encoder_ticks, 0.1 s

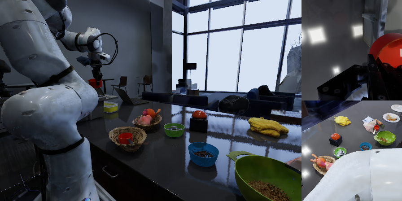R joints -56 -23 99 -106 32 122 41, 399 518 285, 12 24 -96, 16 95 26, 4. Camera -133 -422 370, 74 64 -21, 65 -76 -2
1407,1788,3170,846,2412,3437,2518,4

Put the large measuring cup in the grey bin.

1374,1775,3203,861,2427,3443,2525,0
